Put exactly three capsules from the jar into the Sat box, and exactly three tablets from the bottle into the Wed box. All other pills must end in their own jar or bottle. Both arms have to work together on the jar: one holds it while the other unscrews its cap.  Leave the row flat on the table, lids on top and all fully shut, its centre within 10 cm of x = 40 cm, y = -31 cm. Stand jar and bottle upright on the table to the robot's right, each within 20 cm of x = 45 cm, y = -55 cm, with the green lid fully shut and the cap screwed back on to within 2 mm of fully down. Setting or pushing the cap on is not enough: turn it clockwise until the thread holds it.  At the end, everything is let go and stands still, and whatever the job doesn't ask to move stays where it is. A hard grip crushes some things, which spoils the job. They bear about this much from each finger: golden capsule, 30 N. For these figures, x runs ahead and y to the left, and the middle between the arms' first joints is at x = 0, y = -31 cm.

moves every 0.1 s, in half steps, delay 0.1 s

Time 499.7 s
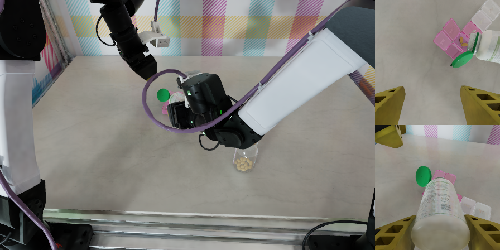C544 R495599371464541583592502539049 L469589395523596514555499416063

R496492498438566636490
R496492500436568638490
R496490500436568638490
R494490500436568640490
R494490502436570640490
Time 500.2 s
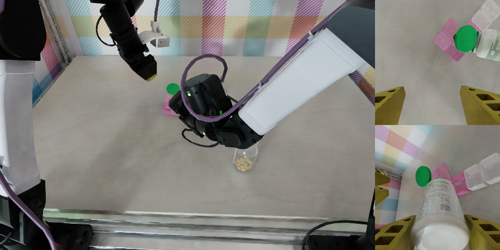C544 R495600371464542583558580484049 L469589395523596514555499416063

R494488502454550603490
R494488502470532564490
R492488502484516533490
R492488502491508517490
R492486502494504508490
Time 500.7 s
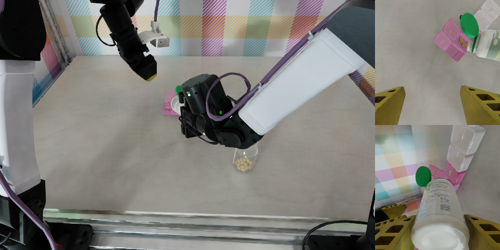C544 R495600371465543583506590456049 L469589395523596514555499416063

R492486502
R494486502
R494486502
R496488500
R496488500
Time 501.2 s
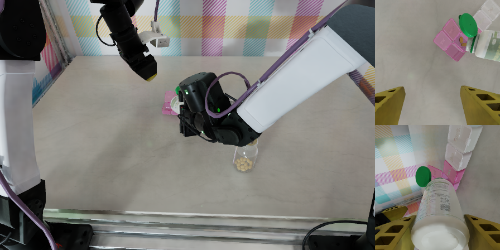C544 R495600371466544583503589454049 L469589395523596514555499416063

R498488500
R498488500
R498488500
R498490500
R498492500
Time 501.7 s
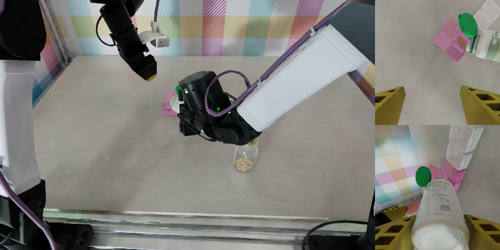C544 R495599371466544583503589454049 L469589395523596514555499416063

hold
hold
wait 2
R498498498518478461490
R498496498533458422490
R498496498546442391490
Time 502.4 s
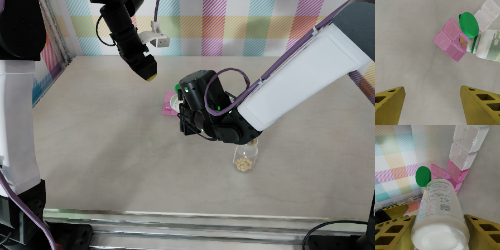C544 R495598371465544583511590457049 L469589395523596514555499416063

R498498498553434375490
R500502498556430364490
R500506500556428360490
R500506500558426358490
R500504500558426358490
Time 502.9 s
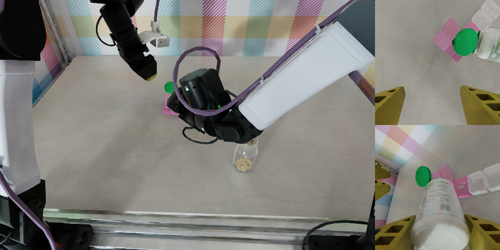C544 R495598371465544583579562501049 L469589395523596514555499416063

R500504502558426358490
R502506502558426358490
R500504502542444397490
R500504502526464436490
R500502502512482467490
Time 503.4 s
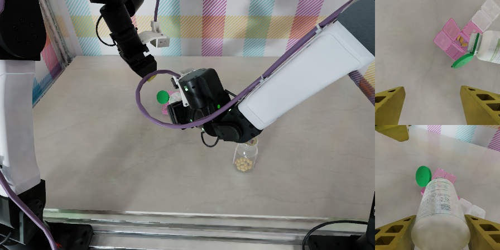C544 R495599371465545582588486545049 L469589395523596514555499416063

R500502502507490484490
R500502502503494490490
R500502504502496494490
hold
hold
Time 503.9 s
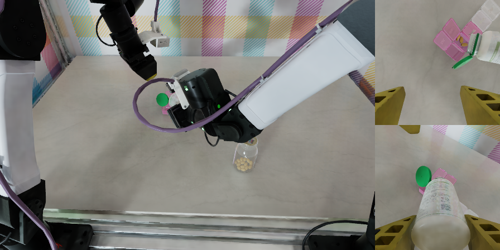C544 R496599371465546582583475550049 L469589395523596514555499416063

hold
hold
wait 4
R500496498498504508490 L502490496504490498500
R500488498499506516490 L502480492506480496500
R500474496496512534490 L501460482511456487504
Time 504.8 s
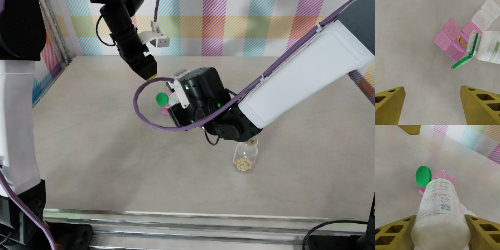C544 R496599372464546582583475550049 L469590395523596514556499417063

R502458494497518552490 L501432482521436479500
R504436492494522572490 L505400484532412468507
R505424490493524587490 L511384489540398462505
R509422487490518593490 L513394491537390450506
R511426487486512597490 L512410495535386442500
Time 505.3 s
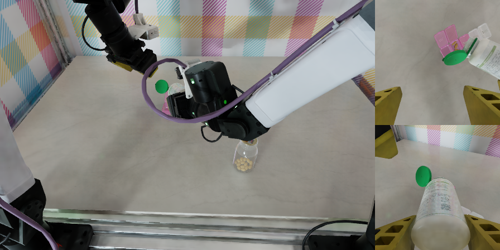C544 R495591371461537584591503541049 L468581386526592530584493446071

R517434485480498593490 L508426500532386430505
R519438487475486592490 L506432502533388422500
R521444485471468586490 L506436506533394412505
R515450479471454580490 L508432508534398406500
R510464473466440572490 L509436509534404398500
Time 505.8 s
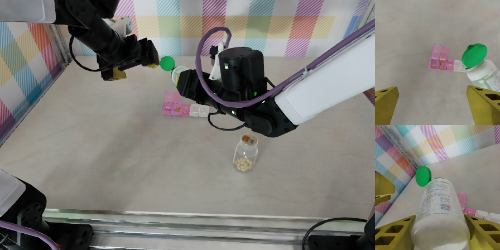C544 R501580372445524580576553537049 L469576378529578556593462504078

R504472466464428566490 L508442508534408392500
R500480462462420560490 L508448508531414386500
R495492456459414555490 L510450507531420382500
R489514457453410545490 L519446511531432388500
R486522461450406539490 L527440512532440396500
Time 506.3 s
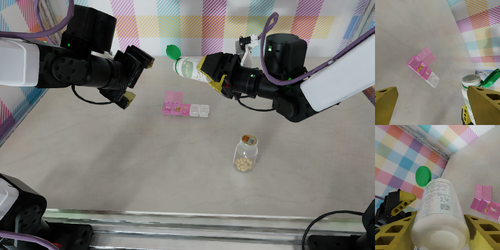C544 R507576374415512551536584540049 L471580373532557575549422539079

R486514463456412533490 L533432518531452416500
R488514461460418526490 L535430520530462432500
R491516458467434518490 L525442523525470452500
R494518462473448512490 L517454517520478469500
R498518466482464507490 L505462514517482479500
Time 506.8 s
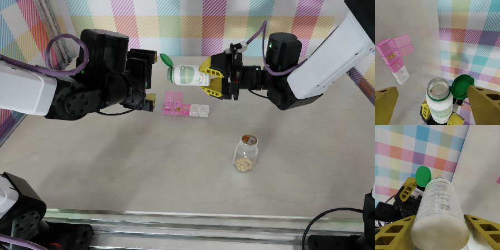C544 R506578373401503512506596526049 L479577373534540585511408539079

R499516476488478503490 L499464510515486483500
R501518482492488500490 L495464510515488487500
R499518488494492500490 L496466508515490489500
R499520490494494500490 L496466508515490489500
R499520490494494500490 L496466508513492489500
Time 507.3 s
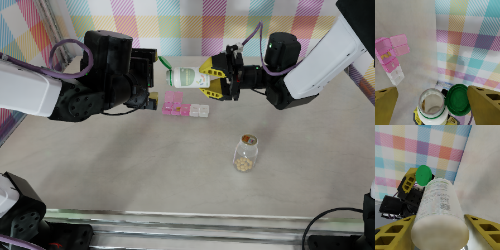C544 R506577371400500499500598521049 L480576374532537587505407537079

R500522492494494498490 L496472506511494489500
R500516496 L498480504510496493500
R500508498 L498486502506498496500
R500504500 L500492500
R500504502
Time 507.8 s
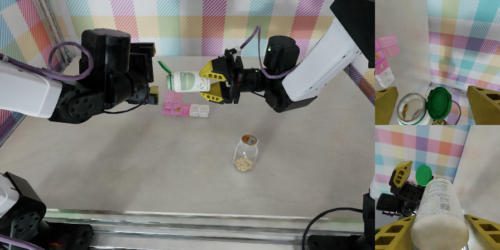C544 R506579369400500496499598519049 L480573375530531590500405532079

R500504502
R500504502
R500504502
R500504502
R500504502
R500504500
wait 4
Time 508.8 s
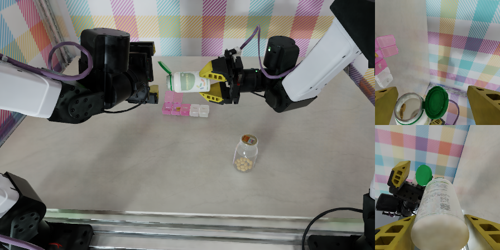C544 R506579369400500496499598519049 L480572375530530590499405532079

hold
hold
L517508509488500501500
L531512520478498501500
L539514520478498501500
L539520514484498501500
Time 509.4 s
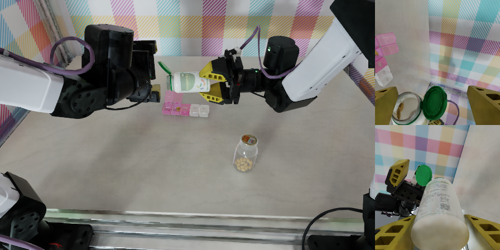C544 R506579369400500496499598519049 L482571376531533589498406535079

L524538499488498503500
L514544495490496505500
L506546492492498502500
L499554486494500502500
L493558482
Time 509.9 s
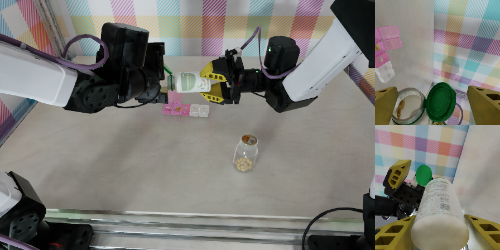C544 R506580369400500496500598518049 L485575376530537588498408540079

L489554487
L497554486
R500496504 L503560484
R500494504 L507550488
R498494504 L510536493
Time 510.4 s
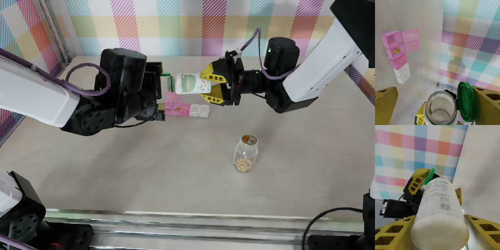C544 R506580369400501496500599517049 L483585372530539587499409541079

R498494502 L510530495
R498494504 L512532495
R500494504 L514534493
R500494504 L511532491
R498494502 L516528493
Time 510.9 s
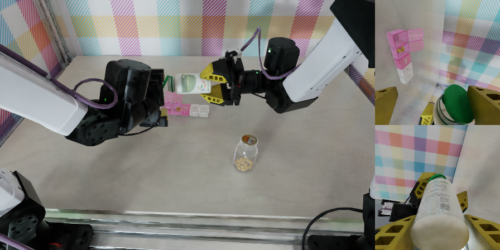C544 R506580369400501496500599517049 L484588371529537588497408540079

R498494502 L520520497
R498494502 L522516501
R498494502 L524512501
R498494500 L524508501
R498494500 L524502503
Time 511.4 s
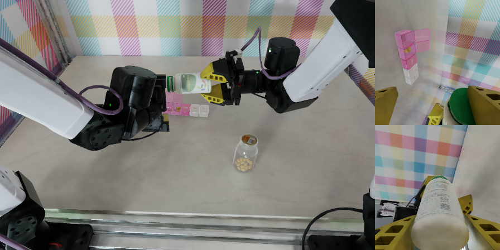C544 R506580369400501496500598517049 L485591370527539588498409541079

R498496500 L524502503
R498496500 L524502503500506500500
L524502503500506500500
L524502503500506500500
L522500503500506500500
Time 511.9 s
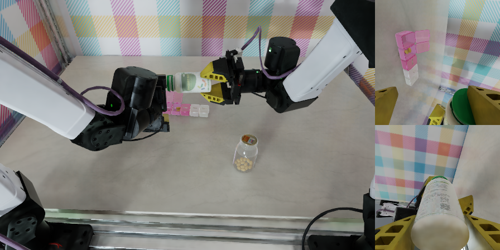C544 R506580370400500497500598518049 L485591370526539589498409540079

R498498496 L522498499500508500500
R496498494 L518498497500508498500
R494498494 L518498495500508498500
R494498494 L500496496500508498500
R494498494 L480494495500508498500
R494498494 L470478502500508498500
R496500494 L460464506500508500500
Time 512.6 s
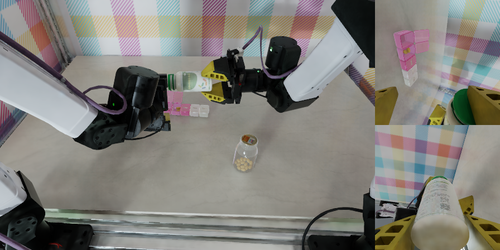C544 R507580370400500498500598518049 L485591371526538589497409540079

R498504494 L461446516
R502506496 L463446520496502508500
R504504498 L473458522495500510500
R504504500 L479468517495500510500
R504504500 L480492507495498510500
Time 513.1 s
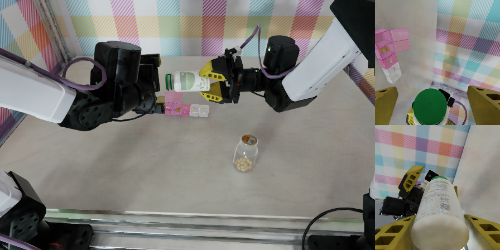C544 R506579370400500496499598520049 L483579374532535588495408538079

R504504500 L478502503495496510500
R504504500 L486502503496496508500
R504504500 L494498504498496506500
R504504500 L512498505498496504500
R502504498 L528506502498496506500
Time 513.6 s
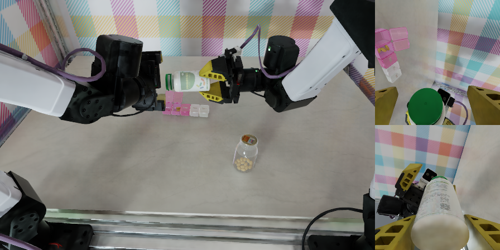C544 R506579370400500496499598520049 L484578375533537587497408540079

R502504498 L534514500496494506500
R500504498 L524514501498488506500
R500504498 L514506503500484504500
R500504498 L508502506500482502500
R502504498 L500500508500482502500
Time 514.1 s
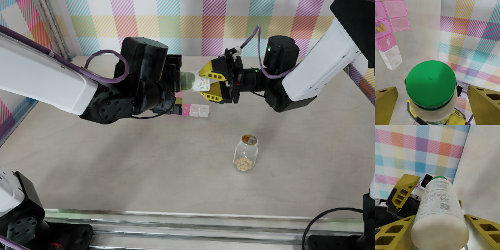C544 R506579370400500496499598520049 L495580372536538585501409541079

R502504498 L495502512500484502500
R500504498 L491504513500484504500
L491506513498484504500
L493504512498486504500
L491504513498486504500
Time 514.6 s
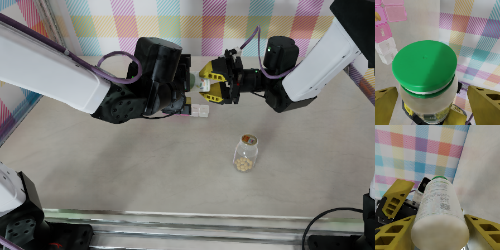C544 R506579370400500496499598519049 L500579372536538586500408540079

L489508513498486506500
L485512511498486506500
L481512511498486506500
L475512512498486506500
L475508512498486506500
